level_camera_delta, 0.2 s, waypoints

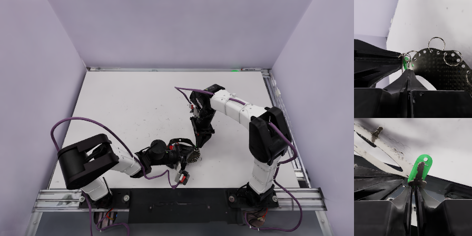R 96 741 317, -21 94 -29, 96 25 12, 3. L 69 754 296, 95 26 15, -19 90 -38, 1. Camera 854, 0 86 52, 100 0 0

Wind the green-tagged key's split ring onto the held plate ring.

R500502501500499501497 L500500504500499503499
